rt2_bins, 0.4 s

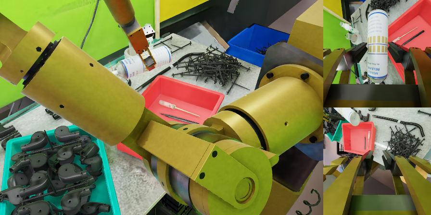R 314 -185 327, 4 39 -92, 36 -87 -35, 24. L 429 123 225, 25 -51 -82, -88 24 -42, 56. Camera -78 635 670, 48 -56 -67, -76 -65 1

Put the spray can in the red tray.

0 128 128 128 128 128 128 185 113 128 113 132 134 122 129
